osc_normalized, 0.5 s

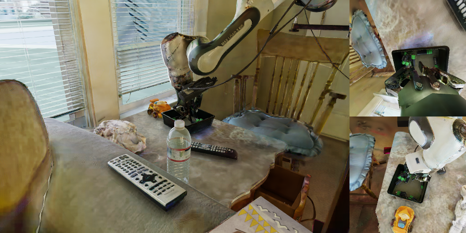R 662 -28 51, -13 -32 -94, 42 84 -35, 24. Camera 222 786 449, 50 -77 -40, -83 -55 2

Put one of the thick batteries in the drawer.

[-0.002, -0.002, -0.008, -0.006, 0.001, -0.006, 0.46]
